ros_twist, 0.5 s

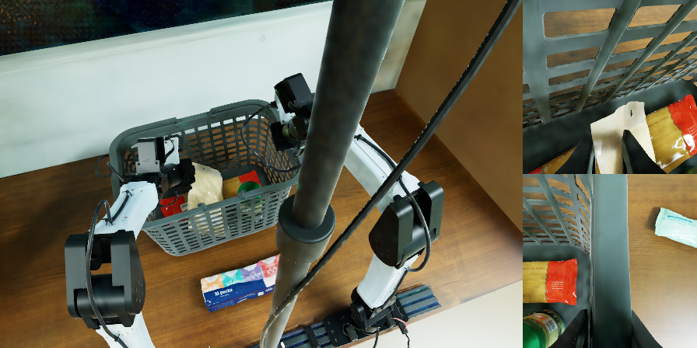R 424 -185 258, 57 0 -82, 1 -100 0, 24. L 491 73 145, 58 -47 -66, -32 -88 35, 17. Camera -110 53 886, 57 -18 -80, -31 -95 0

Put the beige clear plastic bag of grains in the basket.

right_twist: {linear: {x: 0.000, y: 0.000, z: 0.000}, angular: {x: 0.00, y: 0.00, z: 0.00}}
right_gripper: {position: 0.018}
left_twist: {linear: {x: 0.001, y: -0.004, z: 0.001}, angular: {x: 0.00, y: 0.00, z: 0.00}}
left_gripper: {position: 0.015}
